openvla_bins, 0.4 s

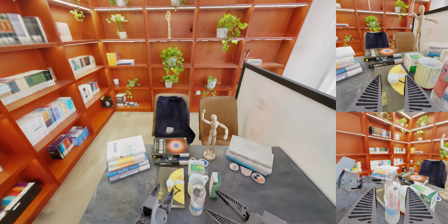R 170 338 509, -69 -19 69, 71 -36 61, 78. L -12 358 631, 32 -17 93, 94 16 -29, 61. Base. Camera 716, -1 -86 -50

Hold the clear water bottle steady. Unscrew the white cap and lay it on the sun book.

129 127 128 129 128 129 169 128 129 128 128 128 128 132 128 128 128
